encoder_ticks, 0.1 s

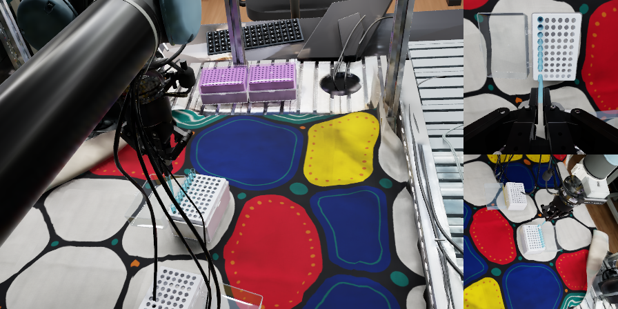R joints -8 -77 81 -93 -89 6, 587 34 168, 0 0 -100, -20 -98 0, 8. Camera -1 -248 738, 72 20 -66, 14 -98 -13
1959,1174,2964,993,1031,2112,8

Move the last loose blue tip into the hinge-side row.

1959,1176,3001,955,1031,2112,0
